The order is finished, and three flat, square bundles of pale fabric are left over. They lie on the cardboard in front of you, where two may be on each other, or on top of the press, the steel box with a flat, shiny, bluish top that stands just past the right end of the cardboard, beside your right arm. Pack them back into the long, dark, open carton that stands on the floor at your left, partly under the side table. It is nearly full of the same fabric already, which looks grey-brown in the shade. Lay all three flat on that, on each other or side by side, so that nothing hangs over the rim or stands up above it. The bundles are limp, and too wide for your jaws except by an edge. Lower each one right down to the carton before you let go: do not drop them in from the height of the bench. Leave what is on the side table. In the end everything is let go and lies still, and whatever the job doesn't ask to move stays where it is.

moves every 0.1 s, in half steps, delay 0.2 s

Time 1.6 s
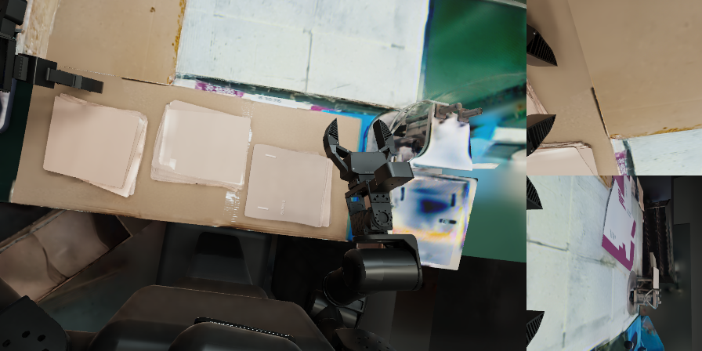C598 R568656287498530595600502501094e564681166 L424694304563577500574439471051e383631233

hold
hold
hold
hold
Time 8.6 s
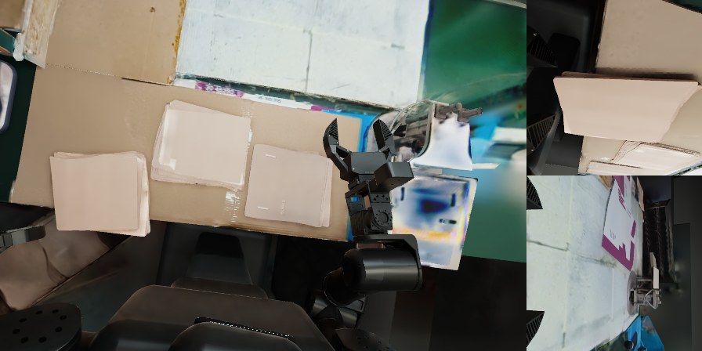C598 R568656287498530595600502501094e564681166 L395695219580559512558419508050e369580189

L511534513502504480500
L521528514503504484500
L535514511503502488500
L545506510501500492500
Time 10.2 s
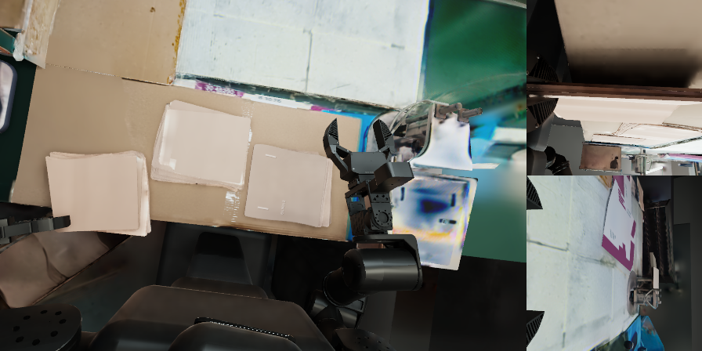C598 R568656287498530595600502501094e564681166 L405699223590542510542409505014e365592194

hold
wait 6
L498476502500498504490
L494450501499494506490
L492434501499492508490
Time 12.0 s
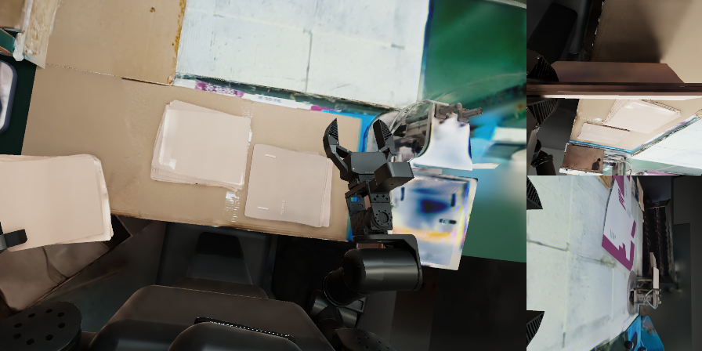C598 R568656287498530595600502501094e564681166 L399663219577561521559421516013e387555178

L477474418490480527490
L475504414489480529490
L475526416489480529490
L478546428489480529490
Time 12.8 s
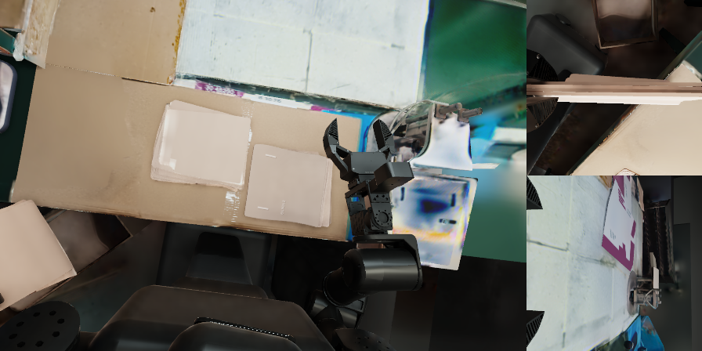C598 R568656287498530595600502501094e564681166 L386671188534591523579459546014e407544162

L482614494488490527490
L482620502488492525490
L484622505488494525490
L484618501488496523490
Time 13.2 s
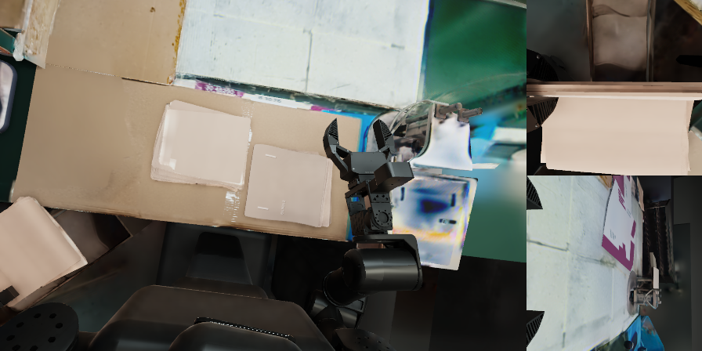C598 R568656287498530595600502501094e564681166 L379694185509599514582485555014e395553160

L480612502488498521490
L478598500488498517490
L478586496491500515490
L480570496493500513490
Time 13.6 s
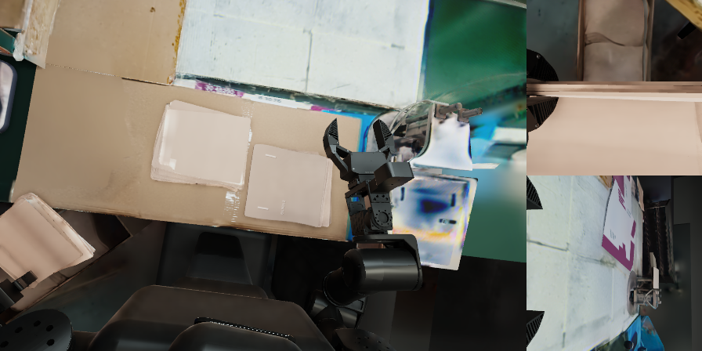C598 R568656287498530595600502501094e564681166 L374717185491600504582505557014e378571161

L486558497493500509490
L488542499495500508490
L488528497495500506490
L492514495
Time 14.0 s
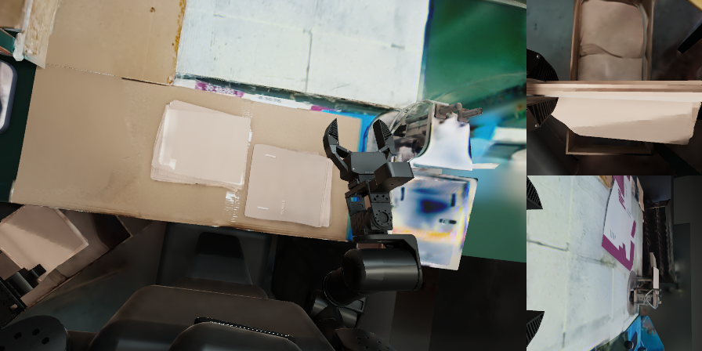C598 R568656287498530595600502501094e564681166 L371728185484599500581513557014e370584165

L503506506
hold
hold
hold
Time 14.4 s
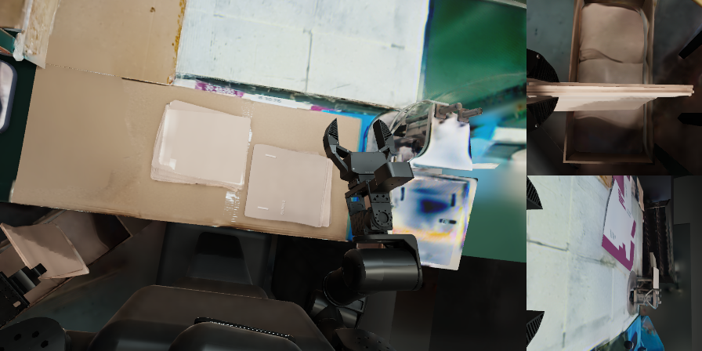C598 R568656287498530595600502501094e564681166 L370731184483599498581515557014e369587167

hold
hold
hold
hold
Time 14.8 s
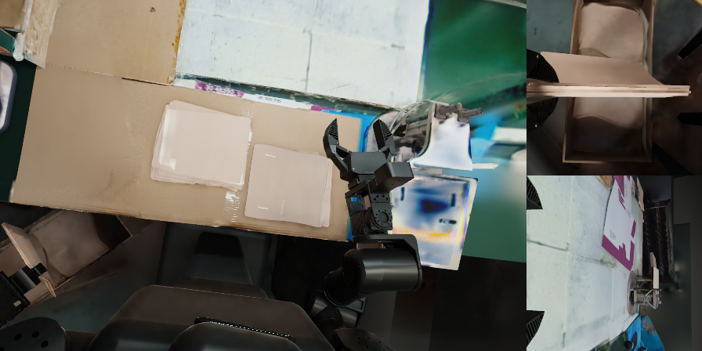C598 R568656287498530595600502501094e564681166 L369731184482598498581516557014e369587167

hold
hold
hold
hold
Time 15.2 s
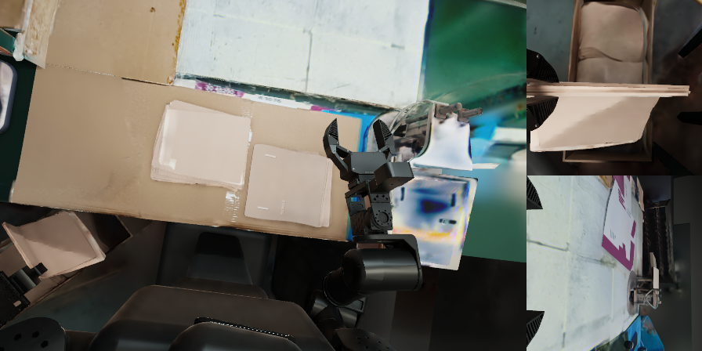C598 R568656287498530595600502501094e564681166 L370731184483598498581515557014e369587167

hold
hold
hold
hold
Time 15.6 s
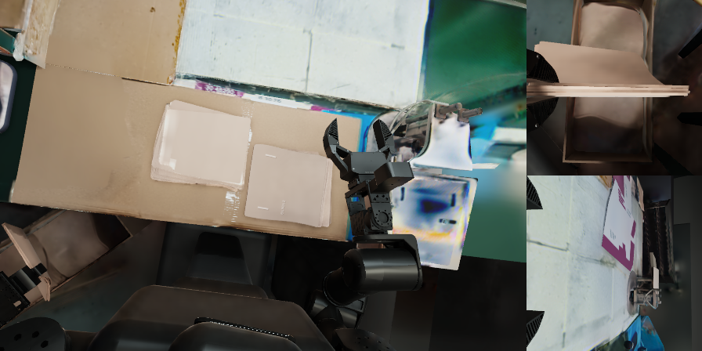C598 R568656287498530595600502501094e564681166 L370731184482598498581516557014e369587167

hold
hold
hold
hold
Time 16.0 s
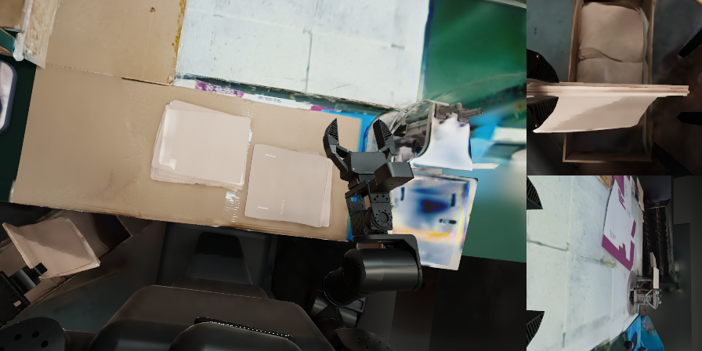C598 R568656287498530595600502501094e564681166 L370731184483598498581515557014e369587167

hold
hold
hold
hold
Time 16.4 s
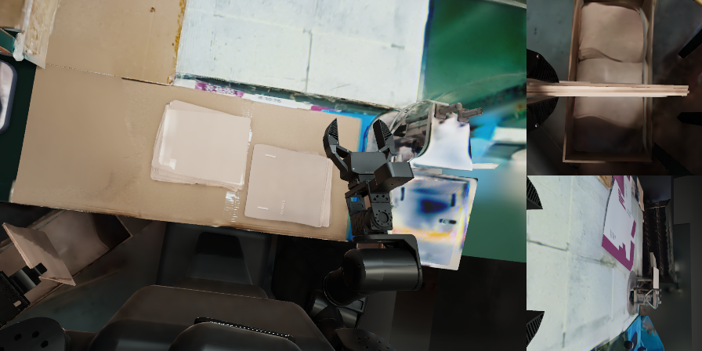C598 R568656287498530595600502501094e564681166 L370731184482598498581516557014e369587167

hold
hold
hold
hold
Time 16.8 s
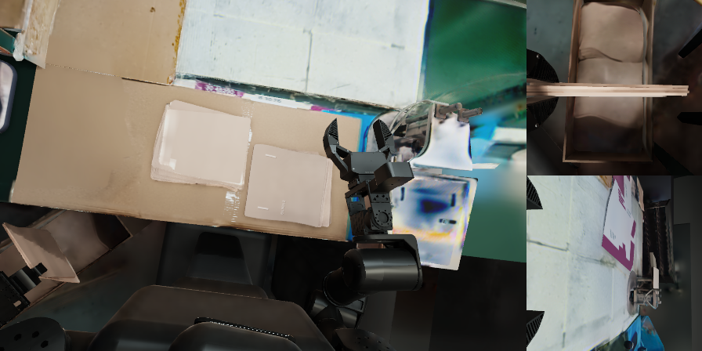C598 R568656287498530595600502501094e564681166 L370731184482598498581515557014e369587167

hold
hold
hold
hold
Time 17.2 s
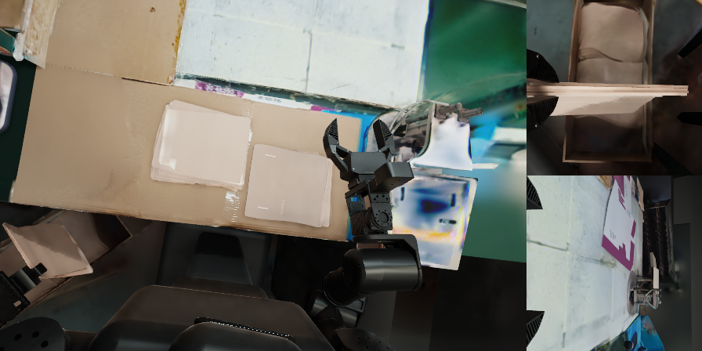C598 R568656287498530595600502501094e564681166 L370731184482598498581515557014e369587167

hold
hold
hold
hold
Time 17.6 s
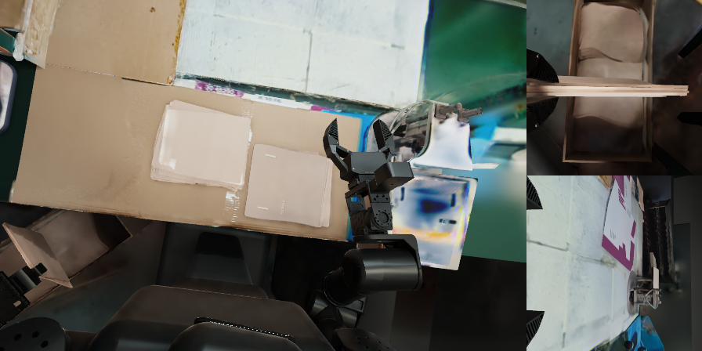C598 R568656287498530595600502501094e564681166 L370731184482598498581515557014e369587167

hold
hold
hold
hold
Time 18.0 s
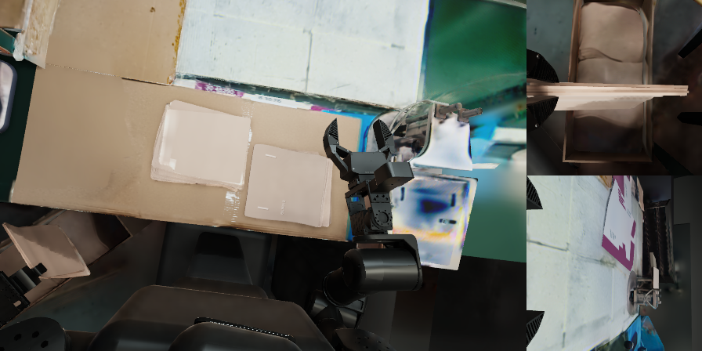C598 R568656287498530595600502501094e564681166 L370731184482598498581515557014e369587167

hold
hold
hold
hold
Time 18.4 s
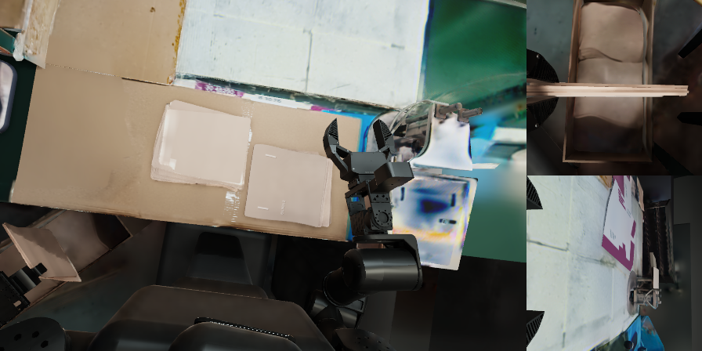C598 R568656287498530595600502501094e564681166 L370731184482598498581515557014e368588167

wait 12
L486516503500500502490
L473530506
L457548508499500506490
L447558507499500508490
L448564501497500508490
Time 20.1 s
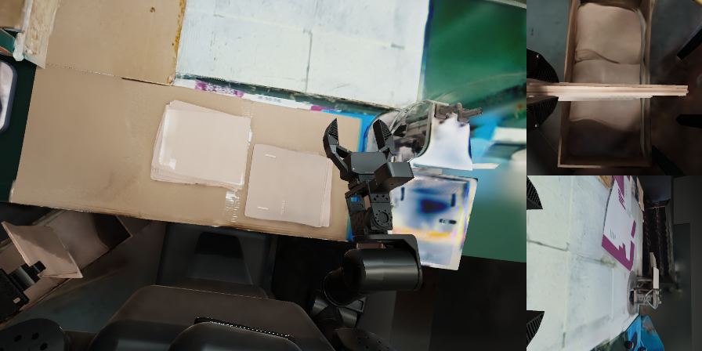C598 R568656287498530595600502501094e564681166 L365736185480598498581517556014e367593170

L448566493497500508490
L455566486497500508490
L458564476495500506490
L464562473495502506490
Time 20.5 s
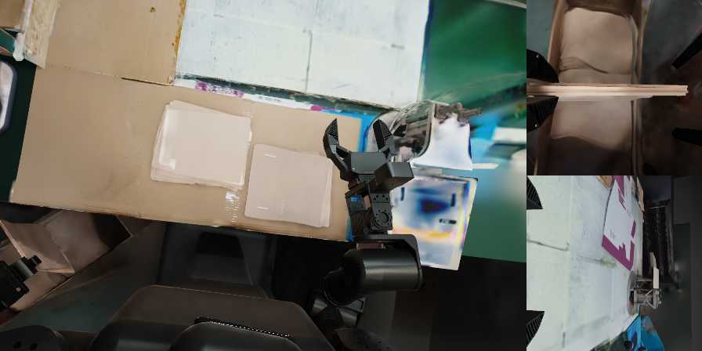C598 R568656287498530595600502501094e564681166 L355750185475597497579522557014e364606182

L464558473497502508490e515586628
L479552470501504508490e534606639
L491546461503508510490
L503538460509510515490
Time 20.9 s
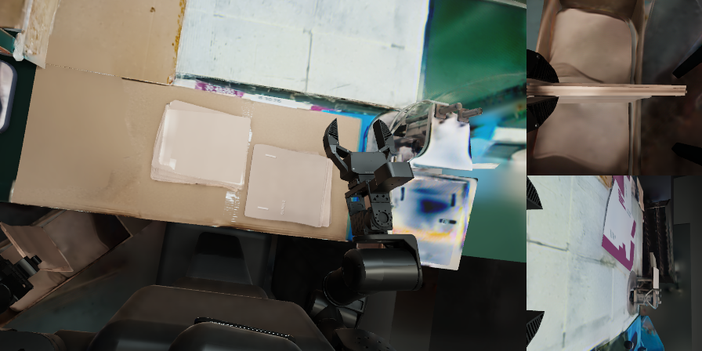C598 R568656287498530595600502501094e564681166 L349762180471596497578525558014e366623199

L519534466515510515490
L532532473515508513490
L538530477513506513490
L553530495507504511490
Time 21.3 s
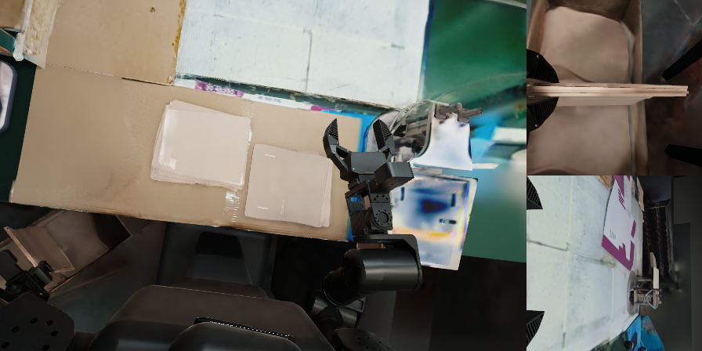C598 R568656287498530595600502501094e564681166 L352770175461592509578528555014e376644208

L565532516503504510490
L573540535497502510490e545546516
L578546545493500509490e548540526
L574556551495500508490
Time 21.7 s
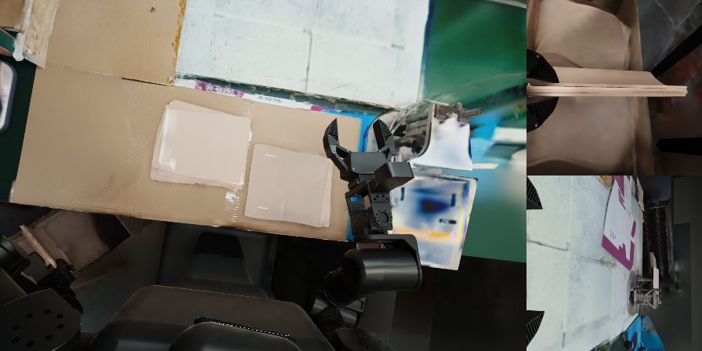C598 R568656287498530595600502501094e564681166 L363776177452587512577535554014e386658207

L572566550495500506490
L556568543495500508490
L547570538495500508490
L535570531497500506490
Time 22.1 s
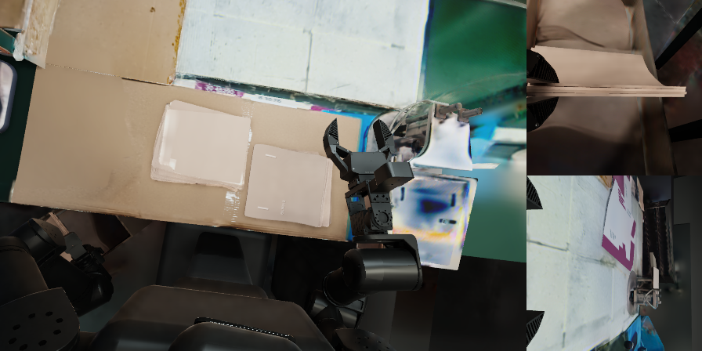C598 R568656287498530595600502501094e564681166 L378789186447585507574541552013e398667210

L528568523497500506490e545536466
L517558516e536530459
L509548511500500504490
L504532504
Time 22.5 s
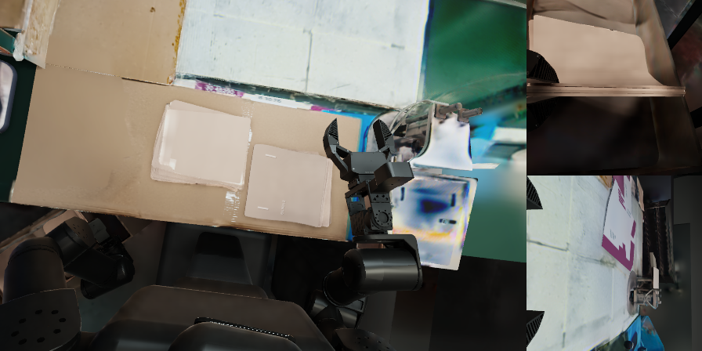C598 R568656287498530595600502501094e564681166 L384803191445583506573545551013e409674207

L502522502
L498510500
hold
hold
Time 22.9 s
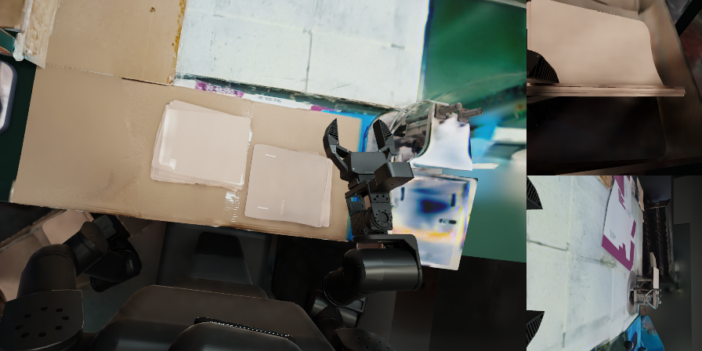C598 R568656287498530595600502501094e564681166 L385808192444582506573546551013e414677203

hold
L500500500498498502508
L502500502
L510498505498498496514
L514494505497498492512
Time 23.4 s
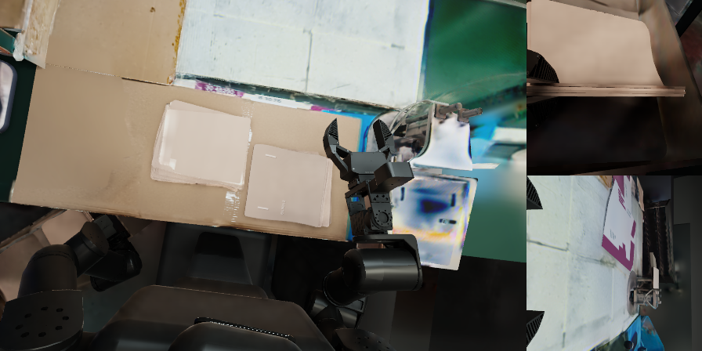C598 R568656287498530595600502501094e564681166 L385808192443582505572547551014e413677204

L514484501494494481519
L514478499490490473513e420450537
L512464497487488465512e398428537
L520454498486486459507
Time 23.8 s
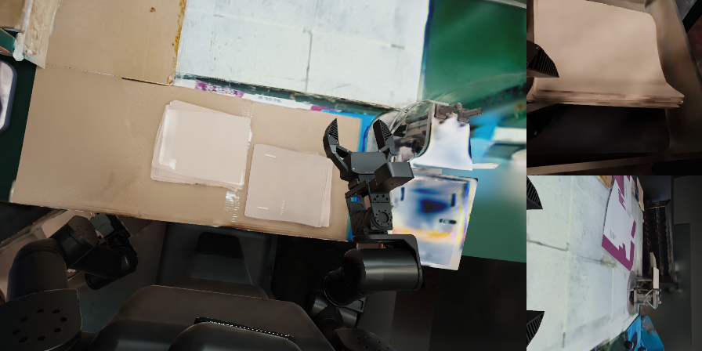C598 R568656287498530595600502501094e564681166 L387805192454589499576540551033e404670209

L516434497494488459506
L514420499499490460500
L505398486505496466500
L501384492513500471500
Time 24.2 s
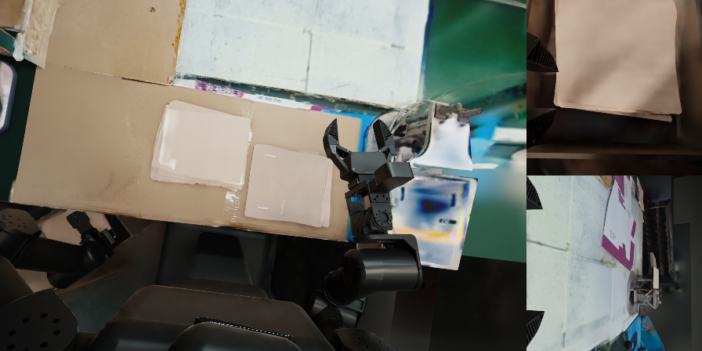C598 R568656287498530595600502501094e564681166 L390793191483598492581519556041e384651212

L508374483512504473500e419372437
L507370485512506475500e433364422
L511370487512510477500
L515372491510514479500
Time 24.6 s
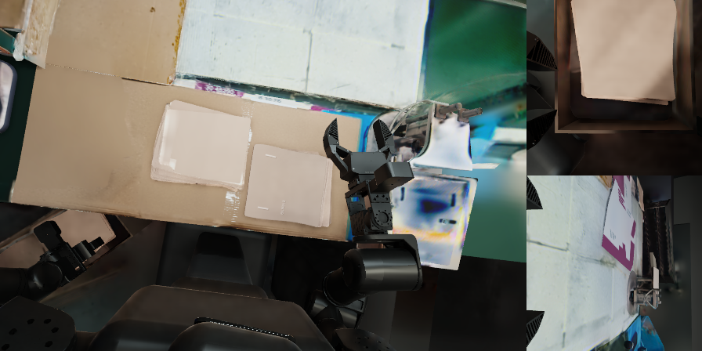C598 R568656287498530595600502501094e564681166 L390767190503600502584496553041e368625202

L522374498510514477500
L527378508512516477500
L538384519510520475500
L548388528509522471500
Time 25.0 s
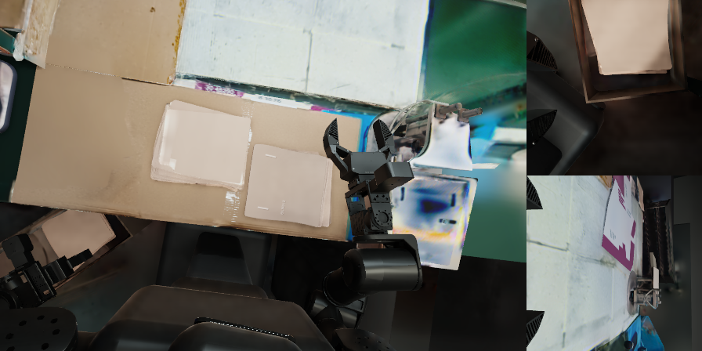C598 R568656287498530595600502501094e564681166 L394741189521597509588477542041e364598189

L558396543509526469500
L566400550509528469500
L570402554509528469500
L568402552509528469500e525446512
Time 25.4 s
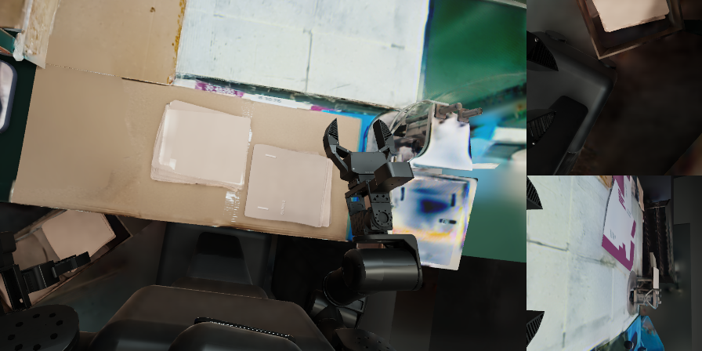C598 R568656287498530595600502501094e564681166 L407718197545589509586454524041e369579183

L571414560508526473500e519462518
L573428563506524478500
L580448575507518485500
L579466585507514489500
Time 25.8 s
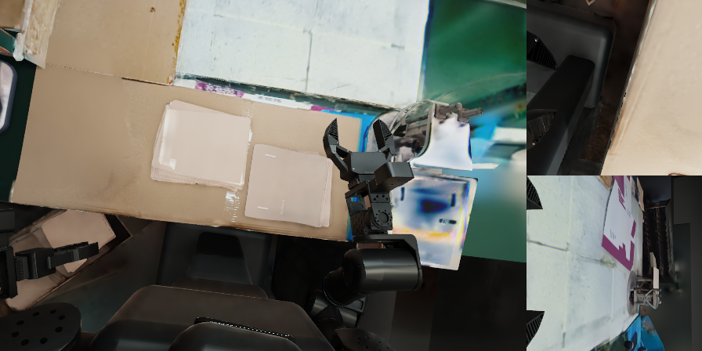C598 R568656287498530595600502501094e564681166 L421700209563577503577437506041e372572185

L586480594507512493500
L586490600506508499500
L587490602506508499500
L585490602506508497500
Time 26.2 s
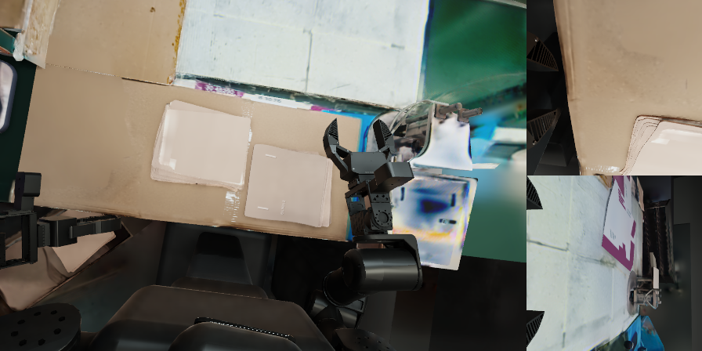C598 R568656287498530595600502501094e564681166 L438696228566575502575434500041e369579192

L585492604506506497505
L585492604506506499505
L585490602506506499500
L585490604506506497500
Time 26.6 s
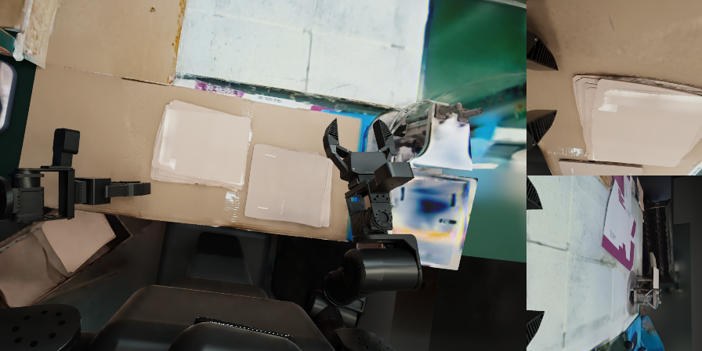C598 R568656287498530595600502501094e564681166 L455695248567575501575434494044e366600203

L587488606506504497500
L587488608506504497500
L587486606506504497500e582630577
L585486608506504497500e595604581
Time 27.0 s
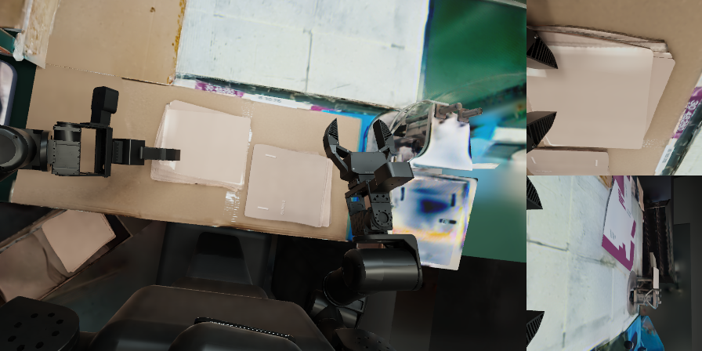C598 R568656287498530595600502501094e564681166 L472695269567574501574434490045e374627218

L587486606505504494500
L583488608504504498500
L572492591504504500500
L563492580504504500500
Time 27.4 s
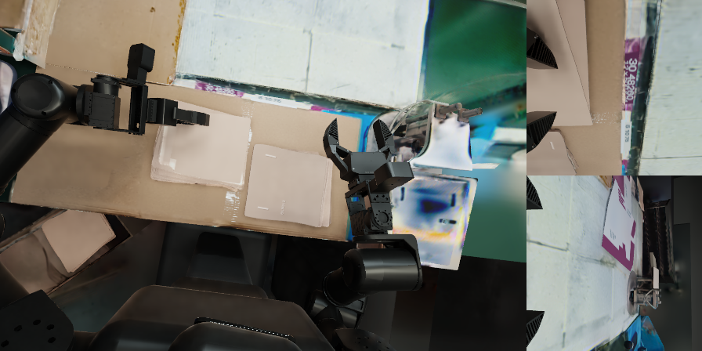C598 R568656287498530595600502501094e564681166 L490693290568573501572433486045e392644234

L543494556504502500505
L529494537502502500505
L511498515
L506498505
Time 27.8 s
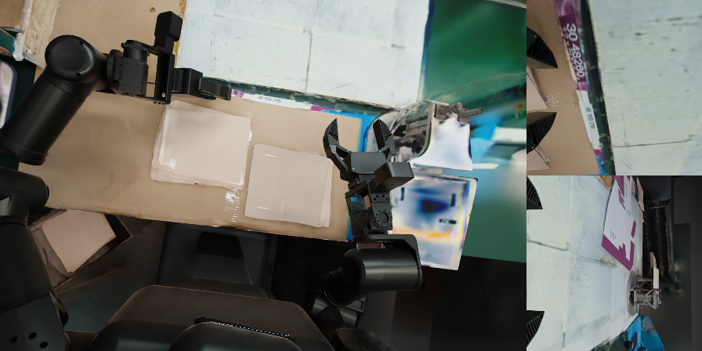C598 R568656287498530595600502501094e564681166 L499692303568573501572433483049e406644244

hold
hold
L502500496
hold
